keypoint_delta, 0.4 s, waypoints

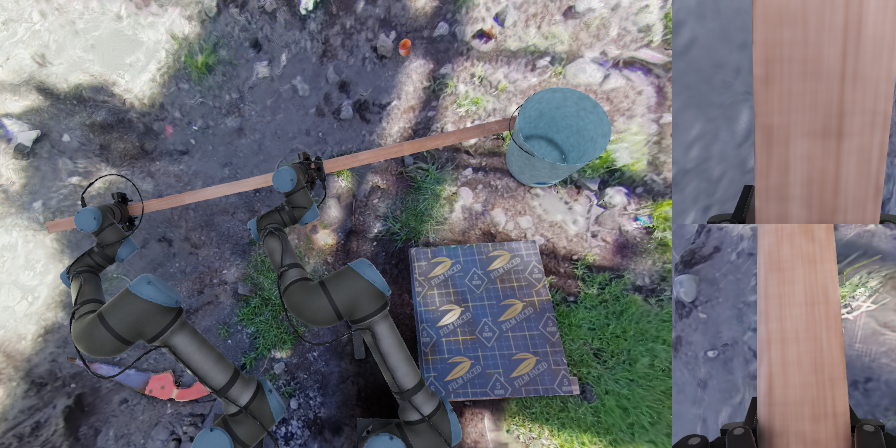R -209 1416 782, 19 82 54, 18 51 -84, 48. L -872 1383 629, -13 86 49, -18 -51 84, 59. Camera 1563, -8 93 37, 100 9 0

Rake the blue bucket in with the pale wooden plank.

R500500492515522461498479529 L494499526512503498502498504
